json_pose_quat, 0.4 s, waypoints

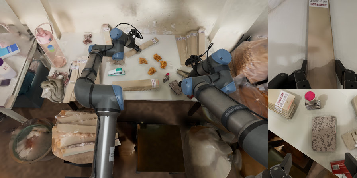R 595 -262 131, 14 25 -96, 54 -83 -14, 87. L 976 21 21, 38 -49 -79, -79 -61 1, 49. Camera 74 39 958, 49 1 -87, 3 -100 1
{"right": {"position": [0.595, -0.262, 0.131], "rotation": [0.103, -0.951, -0.273, -0.106], "gripper": 0.087}, "left": {"position": [0.976, 0.021, 0.021], "rotation": [0.146, 0.849, -0.414, 0.293], "gripper": 0.049}}

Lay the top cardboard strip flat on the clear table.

{"right": {"gripper": 0.088}, "left": {"position": [0.976, 0.020, 0.014], "rotation": [0.147, 0.850, -0.413, 0.293], "gripper": 0.039}}
